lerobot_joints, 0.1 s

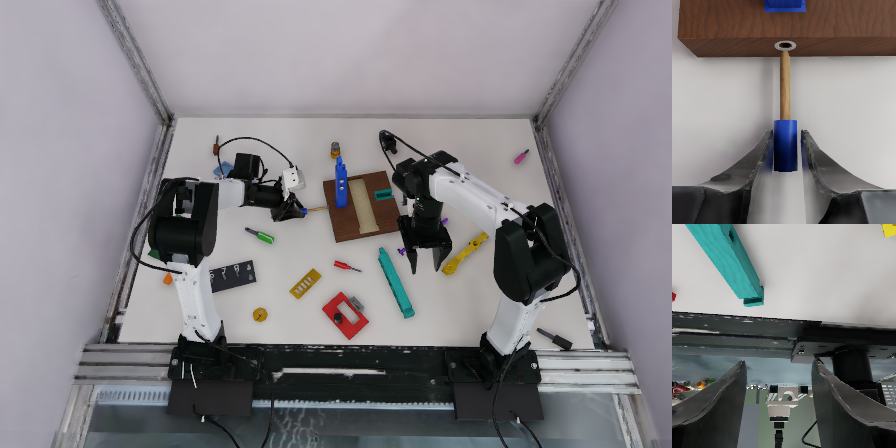R joints 30 104 81 -81 -6 21, 199 -156 126, -25 -3 -97, 15 -99 0, 46. L joints -7 117 65 -9 56 55, 397 136 33, 17 -85 -49, -98 -21 2, 16. Camera -185 27 990, 49 1 -87, 1 -100 -1
{"right_j1.pos": 29.7, "right_j2.pos": 104.2, "right_j3.pos": 81.5, "right_j4.pos": -81.4, "right_j5.pos": -5.7, "right_j6.pos": 21.1, "right_grip.pos": 53, "left_j1.pos": -7.1, "left_j2.pos": 117.3, "left_j3.pos": 64.6, "left_j4.pos": -9.2, "left_j5.pos": 55.5, "left_j6.pos": 54.9, "left_grip.pos": 19}

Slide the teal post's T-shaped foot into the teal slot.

{"right_j1.pos": 29.7, "right_j2.pos": 104.2, "right_j3.pos": 81.5, "right_j4.pos": -81.4, "right_j5.pos": -5.7, "right_j6.pos": 21.1, "right_grip.pos": 53, "left_j1.pos": -7.7, "left_j2.pos": 117.5, "left_j3.pos": 64.9, "left_j4.pos": -8.4, "left_j5.pos": 55.3, "left_j6.pos": 54.0, "left_grip.pos": 0}
